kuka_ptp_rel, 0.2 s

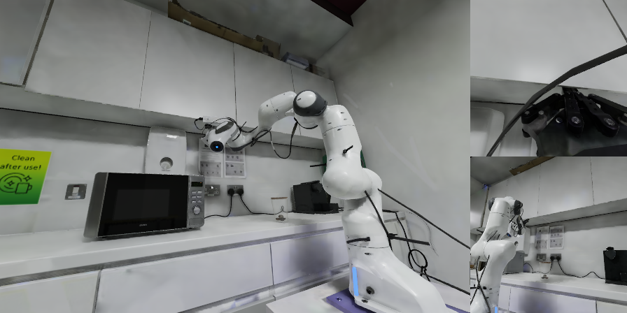R joints 8 3 30 -99 -148 106 -51, 621 325 644, 67 -14 73, -19 -98 -1, 0. Camera -367 600 134, 89 -38 25, -39 -92 -3

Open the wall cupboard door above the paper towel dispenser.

PTP_REL {A1 0.30, A2 -3.41, A3 0.19, A4 -3.31, A5 2.04, A6 0.01, A7 0.25}
GRIP(0.1)
